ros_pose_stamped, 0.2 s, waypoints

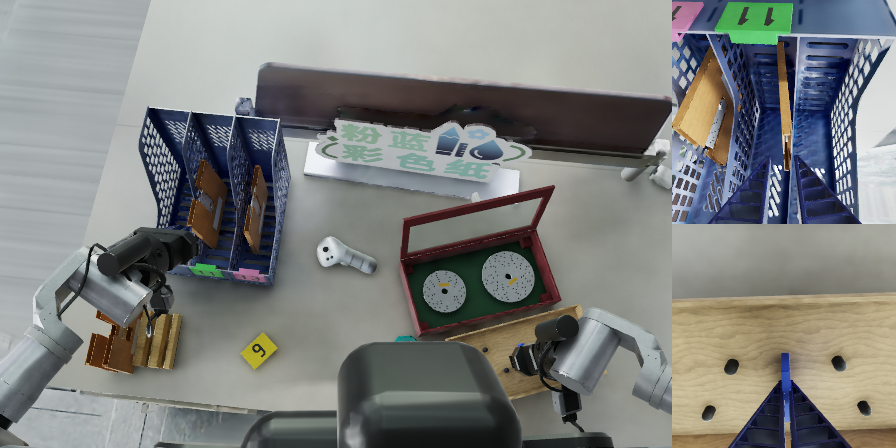R 200 -324 59, 0 0 -100, -23 97 0, 6. L 434 335 191, 53 -17 -83, 14 98 -11, 21. Camera 71 49 1255, 33 0 -94, -2 -100 0
right_pose: {position: {x: 0.1997, y: -0.3239, z: 0.0590}, orientation: {x: -0.115, y: 0.993, z: 0.001, w: 0.002}}
right_gripper: {position: 0.0060}
left_pose: {position: {x: 0.4341, y: 0.3350, z: 0.1914}, orientation: {x: 0.050, y: 0.956, z: -0.073, w: 0.279}}
left_gripper: {position: 0.0214}

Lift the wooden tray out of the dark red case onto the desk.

right_pose: {position: {x: 0.1960, y: -0.3245, z: 0.0313}, orientation: {x: -0.109, y: 0.994, z: 0.002, w: -0.001}}
right_gripper: {position: 0.0000}
left_pose: {position: {x: 0.4338, y: 0.3349, z: 0.1912}, orientation: {x: 0.049, y: 0.956, z: -0.073, w: 0.279}}
left_gripper: {position: 0.0221}
